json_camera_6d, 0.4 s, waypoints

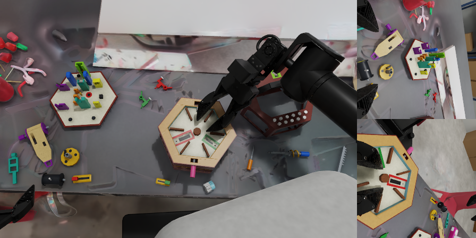R 70 12 813, -60 65 46, -62 -74 25, 35. L -403 145 761, 26 -55 80, 94 34 -7, 92. Camera 914, 0 -31 -95
{"right": {"position": [0.070, 0.012, 0.813], "rotation": [-0.505, 0.135, -0.852, -0.620, -0.744, 0.250], "gripper": 0.035}, "left": {"position": [-0.403, 0.145, 0.761], "rotation": [0.238, -0.764, -0.600, 0.936, 0.345, -0.068], "gripper": 0.092}}

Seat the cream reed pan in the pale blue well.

{"right": {"position": [0.057, 0.028, 0.827], "rotation": [-0.503, 0.132, -0.854, -0.620, -0.744, 0.250], "gripper": 0.036}, "left": {"position": [-0.403, 0.145, 0.761], "rotation": [0.238, -0.764, -0.600, 0.936, 0.345, -0.068], "gripper": 0.092}}
